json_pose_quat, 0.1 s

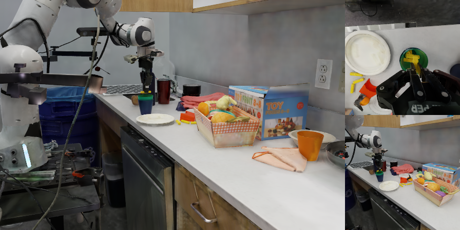R 546 407 127, -1 5 -100, 1 100 5, 12. Camera 90 -1118 372, 36 91 -23, 93 -37 0
{"arm": {"position": [0.546, 0.407, 0.127], "rotation": [0.003, -0.005, -1.000, -0.023], "gripper": 0.012}}

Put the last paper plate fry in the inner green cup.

{"arm": {"position": [0.546, 0.409, 0.106], "rotation": [0.005, -0.005, -1.000, -0.025], "gripper": 0.000}}
